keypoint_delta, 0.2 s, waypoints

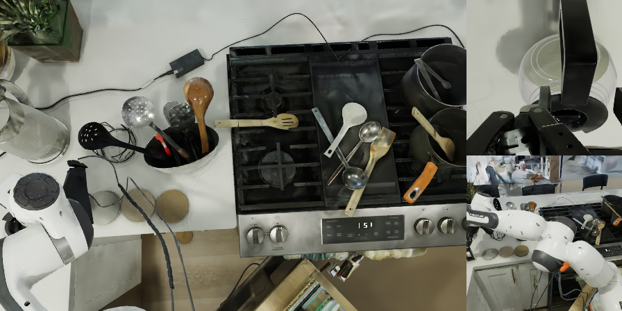R -507 807 6, -50 86 -12, 24 0 -97, 50. Camera 942, 0 98 22, 100 0 0

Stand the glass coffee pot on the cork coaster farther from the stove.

R499501498503501499500501507
